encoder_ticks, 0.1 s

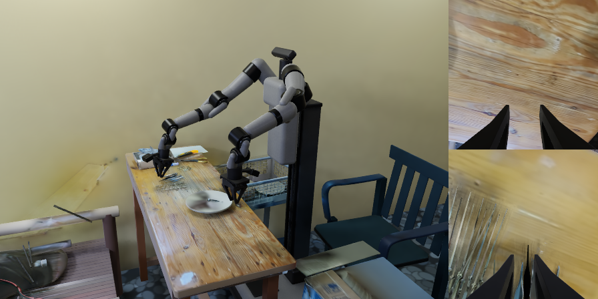R joints -46 -5 -18 -35 3 63 -21, 586 -119 39, 20 9 -98, 38 -93 -1, 19. L joints -61 57 -61 -59 -72 -68 -20, 411 437 142, 1 2 -100, -31 95 1, 28. Camera 907 1705 839, -32 -88 -34, -94 34 0
1520,1988,1846,1649,2088,2761,1812,19,1358,2702,1358,1372,1227,1269,1818,28

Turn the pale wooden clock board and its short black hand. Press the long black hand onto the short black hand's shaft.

1549,1964,1927,1646,1989,2753,1802,20,1358,2702,1358,1372,1227,1269,1818,29
